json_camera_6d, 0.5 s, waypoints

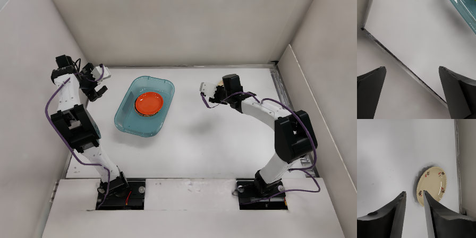R 198 -120 971, -38 -20 91, 20 -97 -13, 29. L -399 -152 935, 28 -13 95, 54 84 -5, 85. Camera 906, -1 -51 -86
{"right": {"position": [0.198, -0.120, 0.971], "rotation": [-0.904, -0.136, -0.405, 0.204, -0.970, -0.129], "gripper": 0.029}, "left": {"position": [-0.399, -0.152, 0.935], "rotation": [0.790, -0.530, -0.307, 0.543, 0.838, -0.050], "gripper": 0.085}}

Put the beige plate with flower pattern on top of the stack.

{"right": {"position": [0.271, -0.116, 1.039], "rotation": [-0.887, -0.113, -0.447, 0.186, -0.975, -0.123], "gripper": 0.028}, "left": {"position": [-0.399, -0.152, 0.935], "rotation": [0.791, -0.530, -0.305, 0.543, 0.838, -0.050], "gripper": 0.086}}
